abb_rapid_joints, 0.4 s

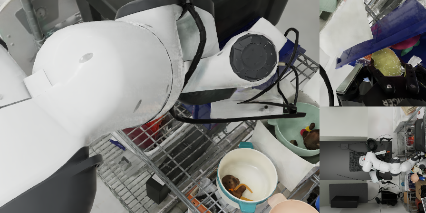R joints -14 55 25 -87 25 164 -82, 804 111 133, 44 42 -79, -78 61 -11, 59. Camera 320 -265 849, 33 45 -83, 81 -59 0
MoveAbsJ [-14.5,55.4,24.9,-86.5,25.1,164.3,-82.0], vmax, fine, tool0;
g_MoveTo 58.9;

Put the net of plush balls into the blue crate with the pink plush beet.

MoveAbsJ [-14.3,55.8,24.7,-86.4,24.6,164.7,-81.1], vmax, fine, tool0;
g_MoveTo 20.8;
